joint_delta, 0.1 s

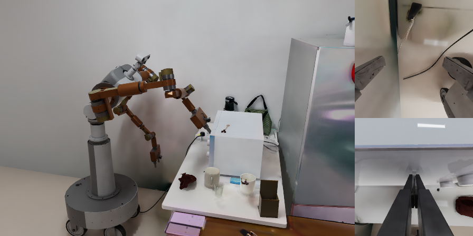R joints 60 75 -17 -89 62 78 97, 822 -94 217, 64 1 -77, 1 -100 0, 0. L joints 73 99 -95 -82 11 46 -17, 298 469 -369, 10 2 -99, 2 -100 -2, 84. Base. Camera 1039 -1870 954, -22 91 -34, 97 23 0

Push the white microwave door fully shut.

R501501487461483521534500 B500500500
